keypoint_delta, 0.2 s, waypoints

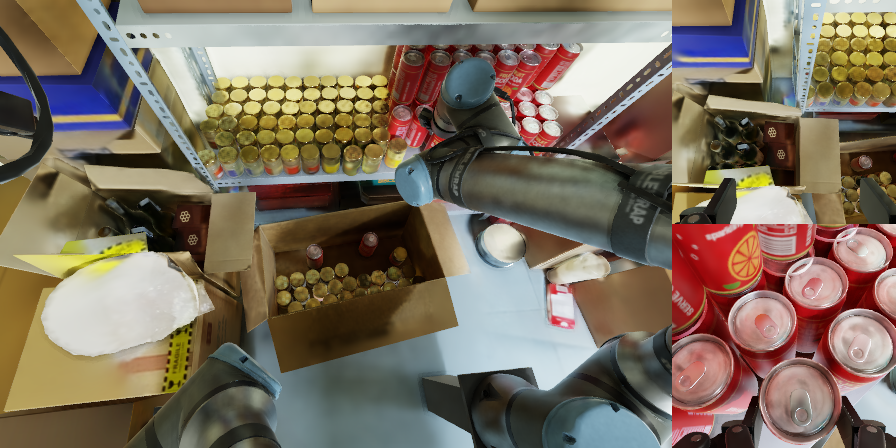R 307 564 519, 29 85 44, 83 0 -56, 56. L -327 233 199, -6 87 49, 99 1 10, 87. Camera 1026, 4 91 42, 100 -4 0

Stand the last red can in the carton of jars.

R490486494521500486479500514 L500500500504500500496500500
